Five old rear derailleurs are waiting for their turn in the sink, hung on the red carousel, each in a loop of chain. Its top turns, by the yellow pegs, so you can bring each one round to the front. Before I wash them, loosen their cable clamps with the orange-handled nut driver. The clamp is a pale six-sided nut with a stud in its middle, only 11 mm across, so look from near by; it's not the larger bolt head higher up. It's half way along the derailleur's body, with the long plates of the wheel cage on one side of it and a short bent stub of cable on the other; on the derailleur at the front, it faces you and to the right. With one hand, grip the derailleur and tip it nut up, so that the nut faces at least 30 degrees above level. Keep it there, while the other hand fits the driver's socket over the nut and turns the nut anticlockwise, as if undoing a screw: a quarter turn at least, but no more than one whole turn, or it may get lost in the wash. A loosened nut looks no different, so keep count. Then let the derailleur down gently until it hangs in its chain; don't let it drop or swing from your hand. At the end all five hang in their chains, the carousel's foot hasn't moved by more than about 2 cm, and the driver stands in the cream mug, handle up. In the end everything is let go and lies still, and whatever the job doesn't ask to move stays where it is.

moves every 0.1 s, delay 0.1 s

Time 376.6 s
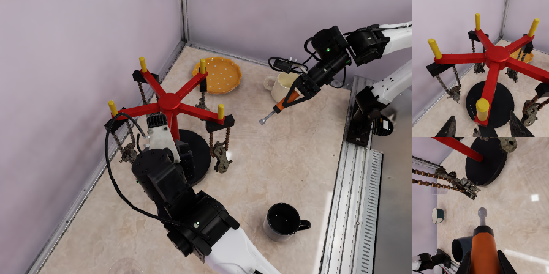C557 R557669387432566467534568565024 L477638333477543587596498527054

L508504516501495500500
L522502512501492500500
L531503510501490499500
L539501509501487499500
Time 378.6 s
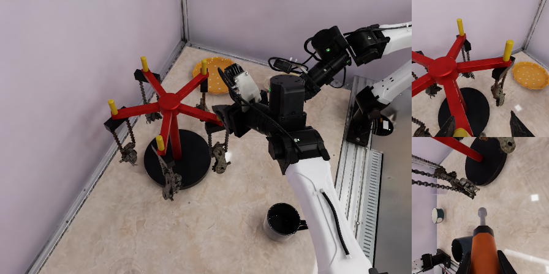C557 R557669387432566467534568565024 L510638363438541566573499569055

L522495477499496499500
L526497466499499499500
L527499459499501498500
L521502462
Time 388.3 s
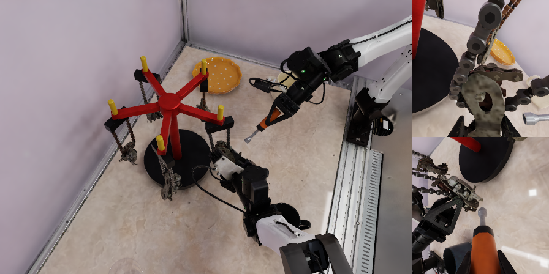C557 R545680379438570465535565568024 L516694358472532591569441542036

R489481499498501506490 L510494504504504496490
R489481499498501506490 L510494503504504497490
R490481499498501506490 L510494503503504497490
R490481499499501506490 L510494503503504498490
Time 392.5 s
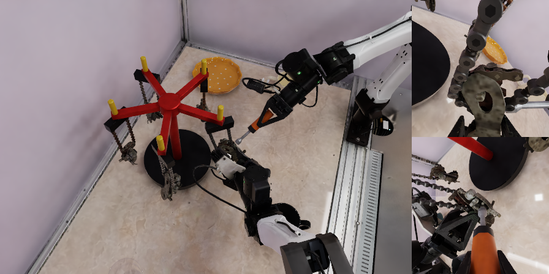C557 R539677376434566465533568566024 L519694359477530593567436538036

R497503499484515491490
R497502498481517490490
R497502498480518489490
R497502498479518488490
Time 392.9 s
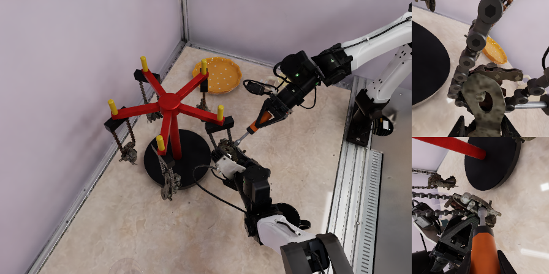C557 R538678375435567464546572551024 L519694359477530592567436538036

R498503499479519488490
R498504499479519487490
R499503499485514491490
R500503500490509494490
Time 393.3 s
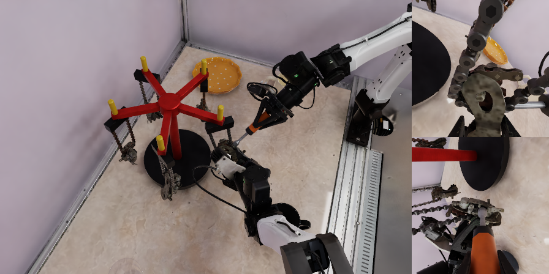C557 R537679375435567463561574528024 L519694359476530592567436538036

R501503500495504496490 L501498500
R501503500498502498490
R501503500
R501503500
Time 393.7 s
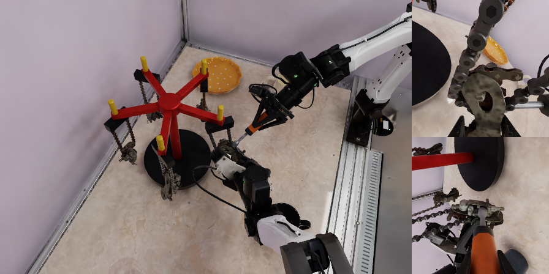C557 R537679375435567463564574520024 L519694359476530592567436538036

R501503500
R501503500
R501503500
R501503500 L501499501500501500467
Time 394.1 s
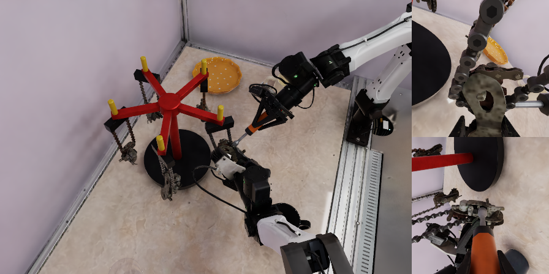C557 R537679375435567463565574519024 L519694359476530592567436538035

R502502500 L501498501500500500467
R502503500 L501498501500500500467
R502503500
R502502500515486508490
R501502500530473516490
R501502500543461524490
R501502501551454528490
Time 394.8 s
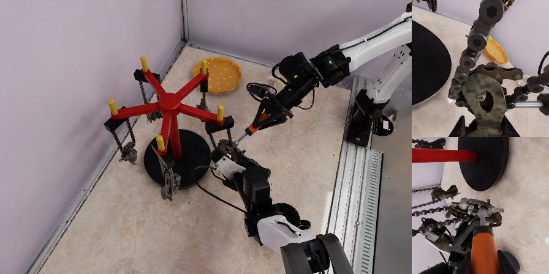C557 R537679375435567464556574536024 L519694359476531592566436538035

R501501501555451531490 L500498501
R501501501556449532490 L501498501
R501500501557448533490 L501498501
R500500500557448533490 L501498501
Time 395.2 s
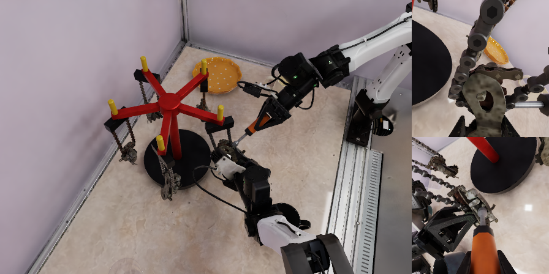C557 R537679375433566467512554583024 L519694359476531592566436539035

R500499500557447534490 L501498501
R500499499557447534490 L501498501
R501498499557446534490 L501498501
R501498498557446533490 L501498501
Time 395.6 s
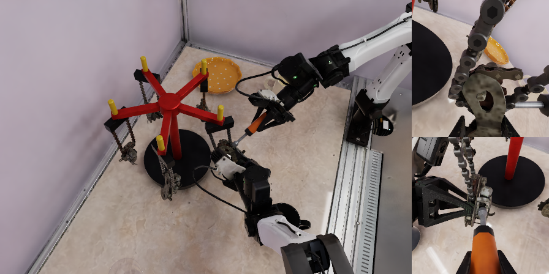C557 R537680375429563468461502592024 L519694359476531592566436539035

R501498497557446533490 L501498501
R501498497556445533490 L501498501
R502499496556445532490 L501498501
R502499496556445532490 L501498501
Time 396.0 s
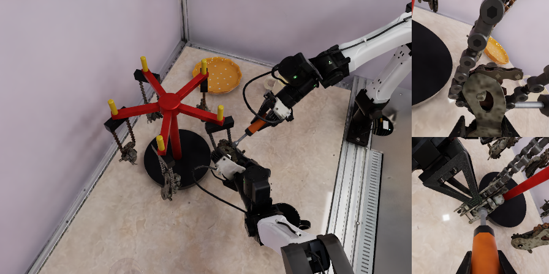C557 R537680375427560467433446550024 L519694359476531592566436539035

R503499495541459523490 L501498501
R504500495526472515490 L501498501
R504500495513483507490 L501499501
R504501495506490503490 L501499501
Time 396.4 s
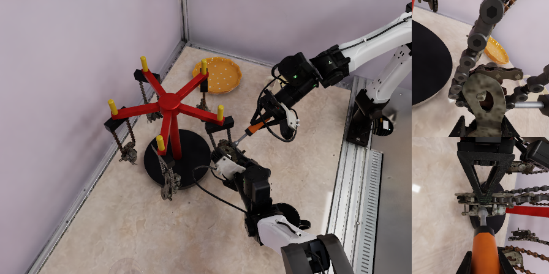C557 R537679375427558464438422500024 L519694359476531592566436539035

R504501495502493501490 L501499501
R504501495500494500490 L500499501
R504501495499496499490 L500499501
R504501495498497499490 L500499501
